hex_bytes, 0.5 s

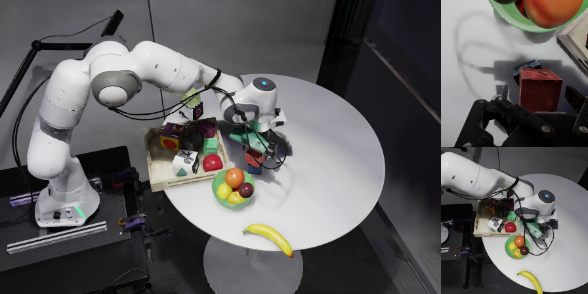R 131 1132 930, -1 100 0, -83 -1 56, 84. Camera 1222, 0 76 65, 100 0 0

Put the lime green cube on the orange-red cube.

8078047758187F07FF005
